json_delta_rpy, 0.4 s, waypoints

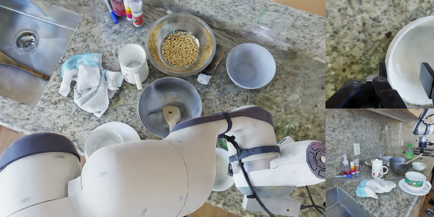R 391 -433 275, -8 17 -98, -23 96 18, 40. Camera 256 -247 1145, 26 10 -96, 36 -93 0

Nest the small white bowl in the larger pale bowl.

{"arm": {"position": {"x": 13.2, "y": -9.7, "z": -1.3}, "rotation": {"roll": 0.3, "pitch": -2.1, "yaw": 1.3}}}
